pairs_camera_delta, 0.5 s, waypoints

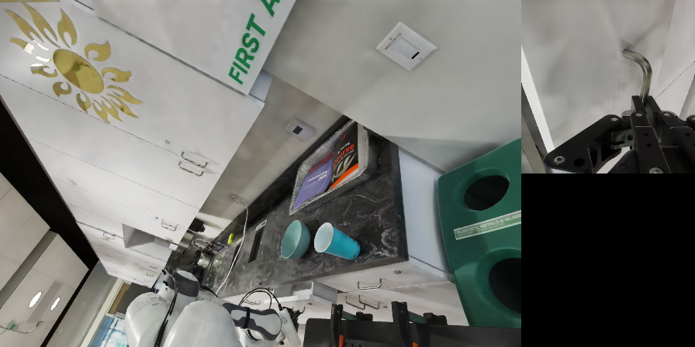R 168 644 1161, 65 -8 76, 42 86 -27, 8. Camera 737, -88 -42 -21

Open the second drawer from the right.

position x=-42 y=+138 z=-99 rotation rx=-1.6 ry=-1.2 rz=+0.8 grip=-8
